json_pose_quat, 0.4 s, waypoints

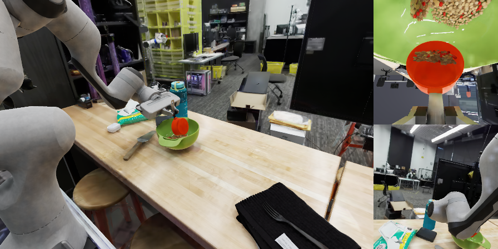R 523 27 158, 5 -96 -29, 100 6 -2, 16. Camera -32 -474 488, 70 55 -46, 60 -80 -4
{"arm": {"position": [0.523, 0.027, 0.158], "rotation": [0.427, 0.547, 0.588, -0.416], "gripper": 0.016}}

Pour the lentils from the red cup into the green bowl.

{"arm": {"position": [0.529, 0.031, 0.161], "rotation": [0.466, 0.523, 0.569, -0.431], "gripper": 0.000}}
